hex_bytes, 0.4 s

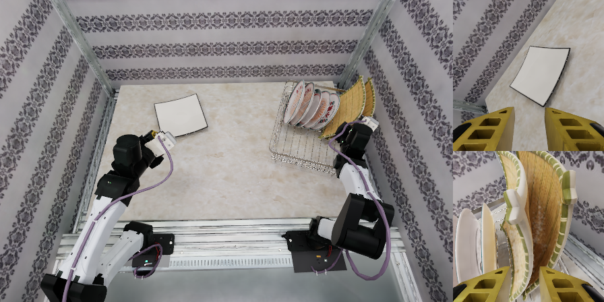R 450 773 533, 38 38 85, 82 30 -50, 22. L -232 695 444, 21 43 88, 60 65 -46, 23. Camera 952, -1 87 49, 100 1 0

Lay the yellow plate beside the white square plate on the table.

80A8128FB7DE8307DCC31800800800800800800C17
